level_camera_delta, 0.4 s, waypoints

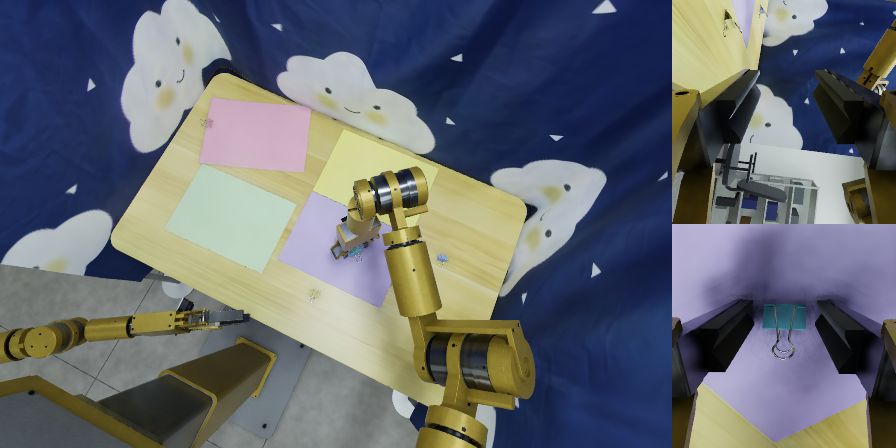R 53 879 153, 2 100 -4, 89 0 46, 49. L -209 797 -18, 100 -1 9, -2 -99 15, 42. Camera 893, 1 97 24, 100 -1 0

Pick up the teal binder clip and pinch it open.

R500500500500499500475 L500500500500500500501
